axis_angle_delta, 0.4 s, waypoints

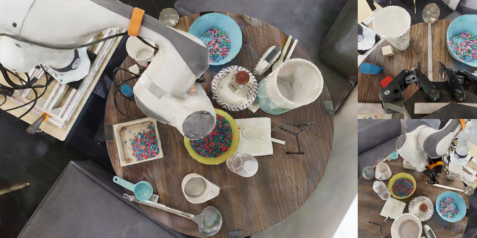R 442 101 95, -38 42 -83, 74 68 1, 41. Camera 557 -102 919, -5 10 -99, 88 47 0

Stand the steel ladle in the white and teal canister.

position: 0.9 0.7 0.3; rotation: 0.06 0.23 -0.97 4.2; gripper: 4.0
